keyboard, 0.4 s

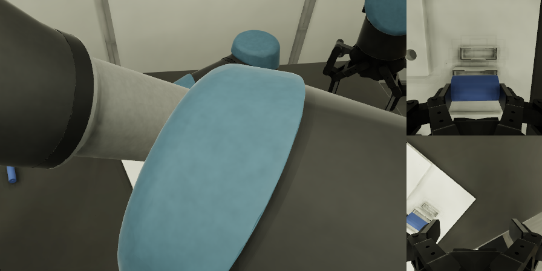R 279 448 514, 0 100 0, 91 0 -42, 85. L 88 631 515, 1 100 0, 42 0 -91, 54. Camera 700, 1 72 69, 100 -1 0

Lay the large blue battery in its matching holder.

L> a1 f4 x13
